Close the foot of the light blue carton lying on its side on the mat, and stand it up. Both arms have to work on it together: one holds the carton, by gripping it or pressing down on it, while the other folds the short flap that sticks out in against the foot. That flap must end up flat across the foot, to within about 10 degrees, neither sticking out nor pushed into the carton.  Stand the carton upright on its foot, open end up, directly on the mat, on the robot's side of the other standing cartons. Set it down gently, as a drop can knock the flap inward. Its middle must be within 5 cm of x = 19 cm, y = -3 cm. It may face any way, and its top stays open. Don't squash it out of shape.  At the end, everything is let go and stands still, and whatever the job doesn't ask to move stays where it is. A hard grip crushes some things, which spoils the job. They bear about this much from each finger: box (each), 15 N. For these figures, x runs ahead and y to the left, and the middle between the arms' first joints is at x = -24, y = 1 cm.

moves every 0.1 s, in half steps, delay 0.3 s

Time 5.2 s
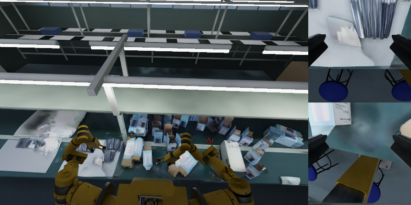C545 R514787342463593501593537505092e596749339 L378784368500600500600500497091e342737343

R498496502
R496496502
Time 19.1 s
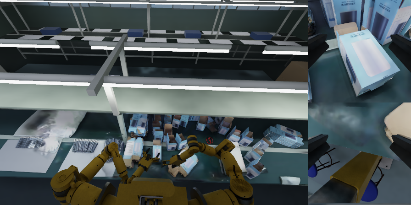C545 R526789341460592501592540506090e622734349 L502787375541549577590494456089e422728354

R483492523500500492500e471468515 L476486501488496505500e474514505
R483492523500500492500e469468515 L474494497486494503500
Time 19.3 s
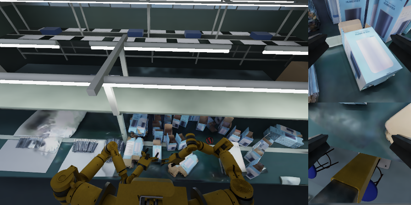C545 R525787343463593501593537505090e618732350 L500785375538553575591494458089e420727355

R485490527500502492500 L474490499488494505500
R485492523498502494500 L476488499490496504500
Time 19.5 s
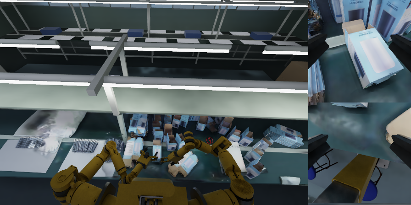C545 R524787345465594501594535505090e616730351 L498784376537556574591495459089e419727356

R485494521500500494500 L476490499490496502500e482514501
R485496523500502494500 L474492501488496505500e480522497
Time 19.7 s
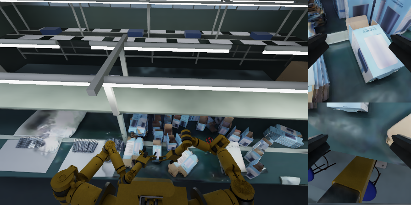C545 R522786348469595500595531504090e611727353 L494783375533562572592495462089e417727357

R483496525500502494500 L474498495486496505500
R483498525500500492500 L474492497488494503500
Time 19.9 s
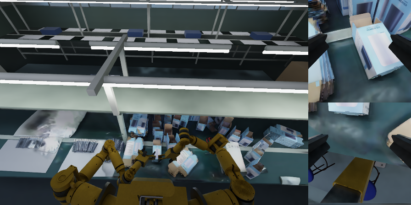C545 R521786350470595500595530504090e609726353 L492782375532564570593495463089e416727357

R483496521500500494500 L476494497488494503500
R483496521498502494500 L476496497488496505500
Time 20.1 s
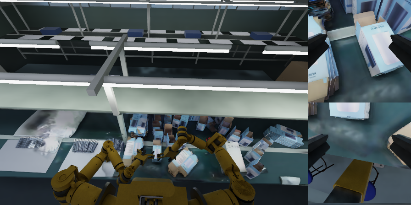C545 R519785353473596500596527503090e605724354 L489781375529568567593495464089e413729357

R485498525498502492500 L474494499488496505500
R485498525500502492500 L474494499488496505500e492514496
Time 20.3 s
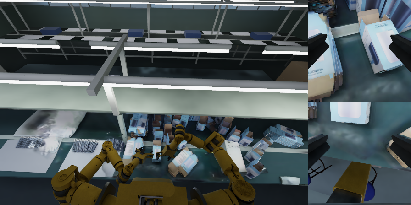C545 R518785355476597499597524503090e601722354 L486781375527572564594495467089e412730357

R483498525500502494500 L474492501490496504500e496518494
R483498525500502494500 L476498495488494503500
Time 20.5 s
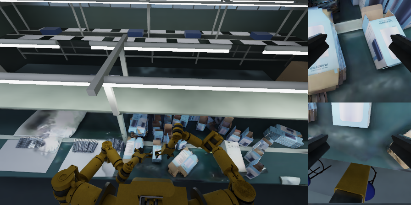C545 R517785358479598498598521502090e598720354 L483781374524575561595496468089e411731357

R485500525500502494500 L476496497488496505500
R485502525500502494500 L476494499488496505500
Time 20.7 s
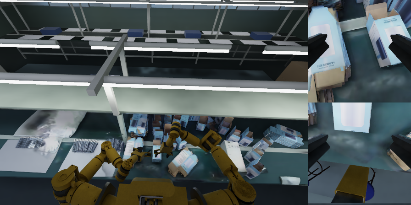C545 R515785360482598498598518501090e594718354 L480780375522578559595497470089e410731357

R485502525500502492500 L476494499490494504500e498508496
R485500523500500492500 L476494499490496504500e500512496
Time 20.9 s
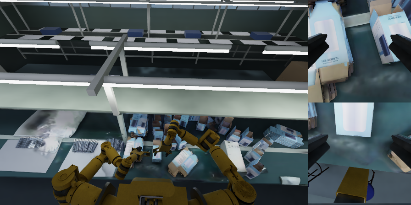C545 R514785363484599498599516500090e590716354 L477780374519581555596497471089e410732357

R485498521500500494500 L480498495488496503500
R489498517 L486498499494496500500
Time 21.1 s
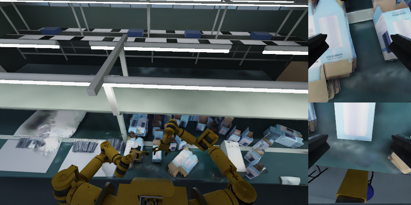C545 R513786365487599497599513500090e587714353 L474779374516583553596498473089e410732357

R491500514502502498500 L488498501494498502500
R493504518502502496500 L482498501492498504500
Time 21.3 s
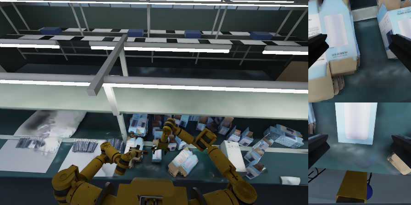C545 R512786367490599496600510500090e583712353 L472779373515586549597498474089e409732357

R491504516500502496500 L484494501494496502500
R491502514 L486496501494498502500
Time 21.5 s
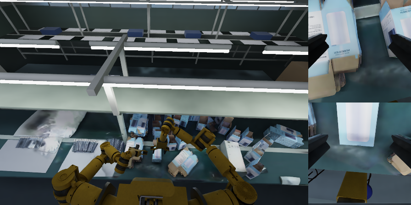C545 R511786368491600497600509499090e581711352 L470779373514587547597499475089e409732357

R493502514502500496500 L488498501494498502500
R495502516 L488498501
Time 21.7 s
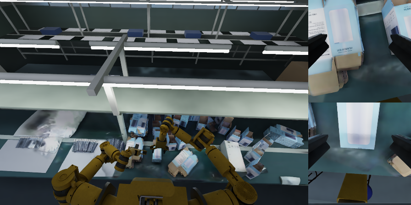C545 R511787369493600496600507499090e579710352 L469779373512588546597499476089e409732357

R491500512500502498500 L490498500496498502500
R495500512 L490498500
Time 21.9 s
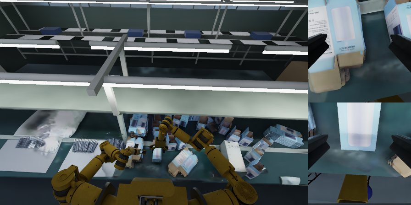C545 R510787370494600496600506499090e577709351 L467779373511589544597500476089e408731358

R494498510 L494496500
R496500510502500498500
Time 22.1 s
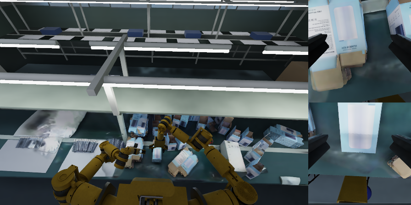C545 R510788372496600496600504499090e574707350 L466779373510590542597500477089e408731358

R496502510
R496502510 Le494488506
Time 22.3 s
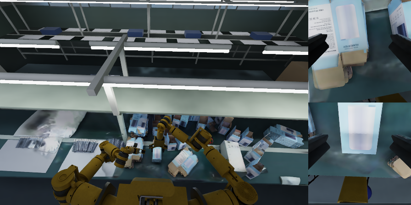C545 R509788372496600496600504498090e573706350 L465778373509590542597501477089e408731358

R498502510502502498500 Le494488508
R496502510 L498498504
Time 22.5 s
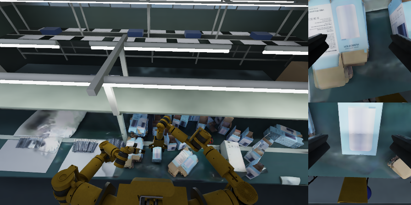C545 R509788373497600496600503499090e572706349 L465778373509590542597501477089e407730358

R494502508
R498502508 L500502500498498500500
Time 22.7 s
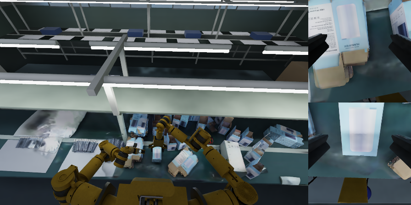C545 R509789373498600496600502498090e571705349 L465778373509590542597501477089e407730359

R498502510500500498500
R498502510e484488493
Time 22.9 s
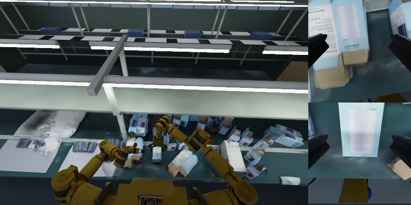C545 R508789373498600496600502498090e570705348 L465778373509590542597501477089e407730359

R496498508
R498500508
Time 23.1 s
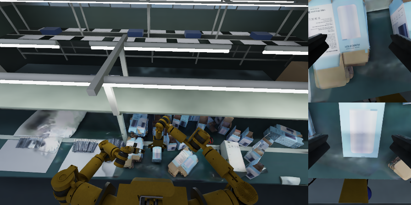C545 R508789374498600496600501498090e569704348 L464778373509591542597501478089e407729359

R498502508502502498500
R498504508
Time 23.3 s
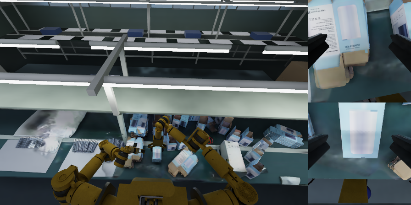C545 R508790374499600495600501498090e568703347 L464778373509591542598501478089e407729359

R496502506
R500502508
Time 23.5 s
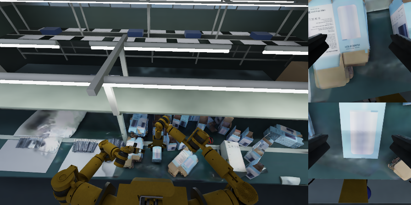C545 R508790374499600495600500498090e567703347 L464778373509591541598501478089e407729359

R500502508
R500500508 Le496492504
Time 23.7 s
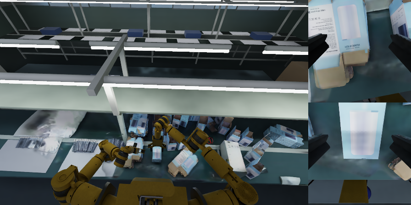C545 R508790374500600495600500498090e566703346 L464778373509591541598501478089e407729359

R500500508 Le496492504
R500500508
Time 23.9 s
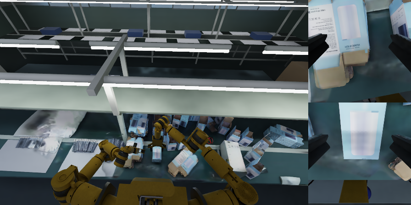C545 R508791375500600495600500498090e566703346 L464778373509591541598501478089e407729359

R500498508
R500498506
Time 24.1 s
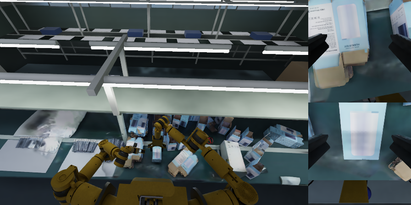C545 R508791375500600495600500498090e566703346 L464778373509591541598501478089e407728359

hold
hold
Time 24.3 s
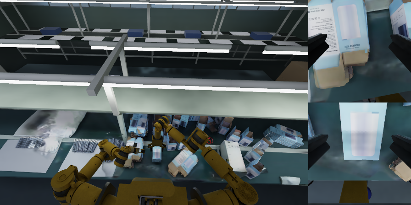C545 R507791375500600496600500498090e566703346 L464778373509591541598501478089e407728359

hold
hold
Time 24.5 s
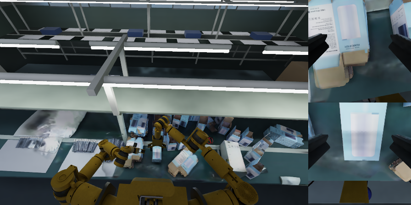C545 R507791375500600496600500497090e566702346 L464778373509591541598501478089e407728360

R502512502
R506524502500502498500
R508528502
R504526500
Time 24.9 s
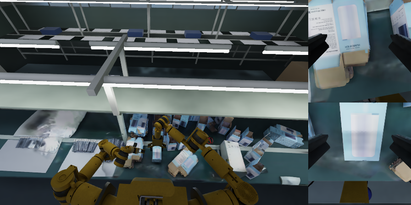C545 R507790376499600496600501497090e566703346 L464778373508591541598501478089e406728360

R502528500
R502530498
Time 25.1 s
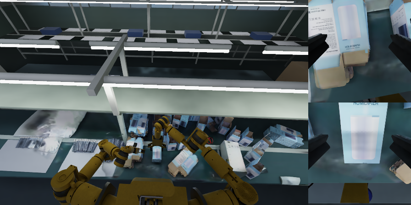C545 R508793376500600496600500497090e566704346 L464778373508591541598501478089e406728360

R502530498
R502528498
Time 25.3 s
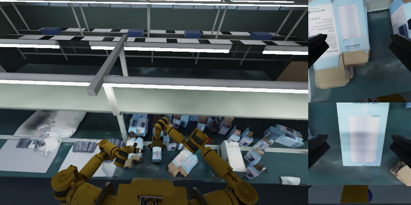C545 R508796376500600497600500496090e566705346 L464778373508591541598501478089e406728360

R502526498
R502526498
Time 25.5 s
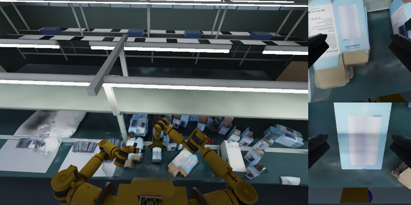C545 R508798376500600496600500497090e566707346 L464778373508591541598501478089e406728360

R502526498
R500524498
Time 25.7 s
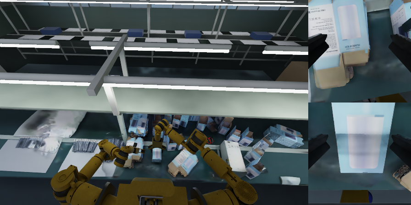C545 R508801376500600496600500497090e566708346 L464778373508591541598501478089e406728360

R502524498
R502518498500500498494
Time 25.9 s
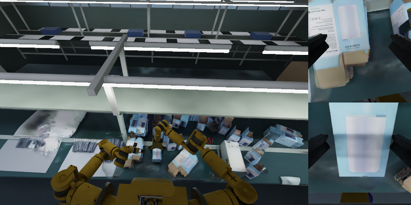C545 R507804376499600497600500497094e566710345 L464778373508591541598501478089e406728360

R502518498500500498493
R500518500500500500493
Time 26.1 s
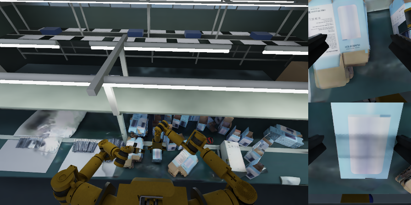C545 R507804376500600497600500497098e566710345 L464778373508591541598501478089e406728360

R500518500
R500518500
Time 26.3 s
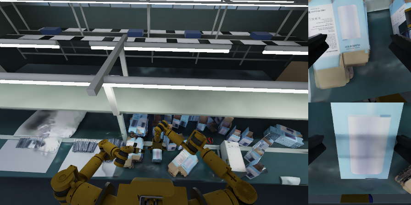C545 R508805376500600497600500496098e566710345 L464778373508591541598501478089e406728360

R500518500
R500518500
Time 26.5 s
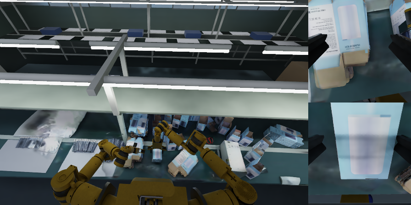C545 R508805376500600497600500496098e566710345 L464778373508591541598501478089e406728360

R500516500
R500512496498500500494
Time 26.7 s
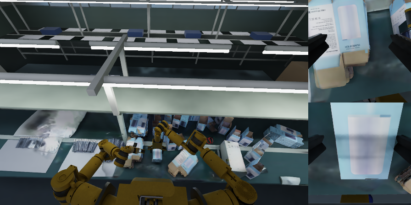C545 R508805376500600497600500496098e566710345 L464778373508591541598501478089e406728360

R500502498500500500495
R500500500500500500495
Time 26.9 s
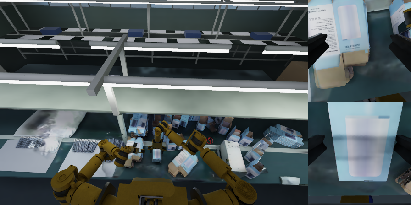C545 R508808376500600496600500496091e566711345 L464778373508591541598501478089e406728360

R500500500500500500495
R500500500500500500495
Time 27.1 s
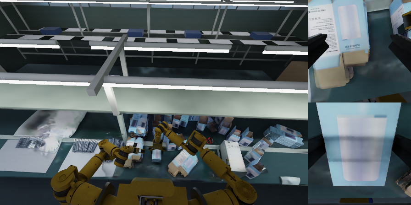C545 R508808376500600496600500496089e566711345 L464778373508591541598501478089e406728360

R500500500500500500495
R500500500500500500495
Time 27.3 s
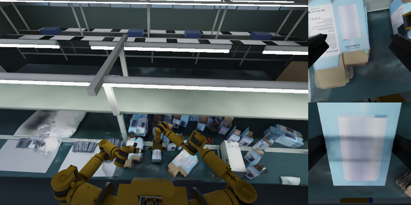C545 R508808376500600496600500496085e566711345 L464778373508591541598501478089e406728360

R500500500500500500495
R500500500500500500495
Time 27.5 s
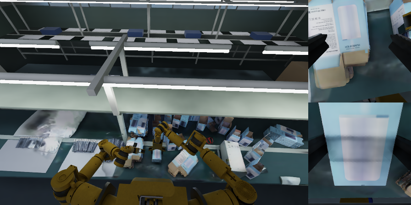C545 R508808376500600496600500496084e566711345 L464778373508591541598501478089e406728360

R500500500500500500495
R500500500500500500495
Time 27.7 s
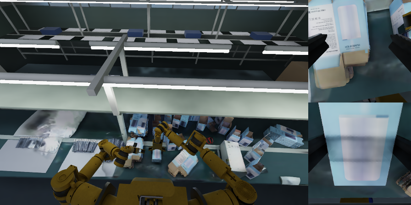C545 R508808376500600496600500496083e566711345 L464778373508591541598501478089e406728360

R500500500500500500495
R500500500500500500508
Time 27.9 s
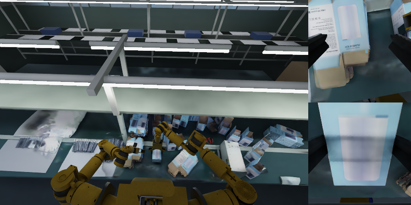C545 R508808376500600496600500496083e566711345 L464778373508591541598501478089e406728360

hold
hold
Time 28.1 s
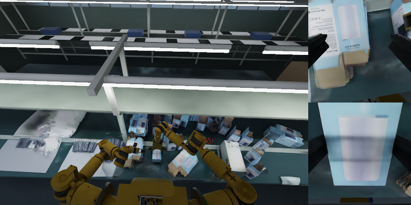C545 R508808376500600496600500496083e566711345 L464778373508591541598501478089e406728360

hold
hold
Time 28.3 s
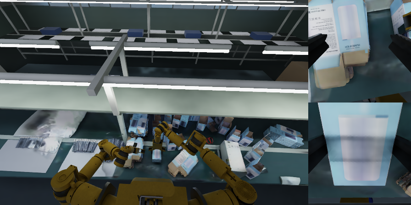C545 R508808376500600496600500496083e566711345 L464778373508591541598501478089e406728360

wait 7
R500494496
R500488490
R497484488504500500500
R499480486510500500500
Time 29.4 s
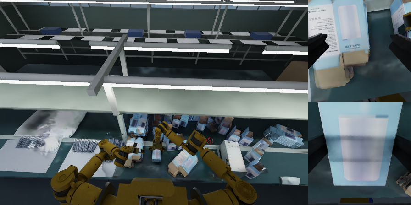C545 R508808375500600496600500496083e566712345 L464778373508591541598501478089e406728360

R499480486512498499500e520524507
R501480486510498500500
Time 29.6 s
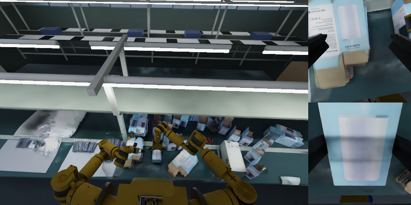C545 R508805375500600498600500496083e568712346 L464778373508591541598501478089e406728360

R499480482508500500500
R499482486510500500500
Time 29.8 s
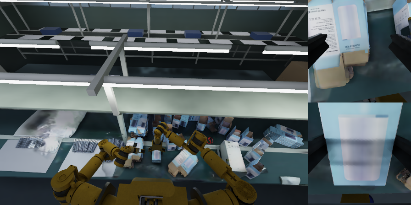C545 R508803373501600501600499496083e569713346 L464778373508591541598501478089e406728360

R500490490506498500500
R500496496504498500500
